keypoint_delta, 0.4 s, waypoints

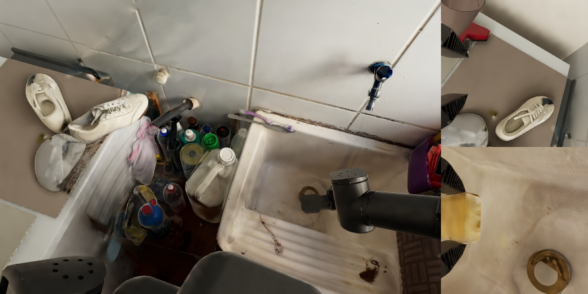R 411 916 224, 38 92 0, 2 -1 100, 56. L -548 431 310, -41 84 36, 91 37 19, 47. Camera 751, 0 89 45, 100 0 0

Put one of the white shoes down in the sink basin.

R495439507480507542484506460 L513515512525505498512506513
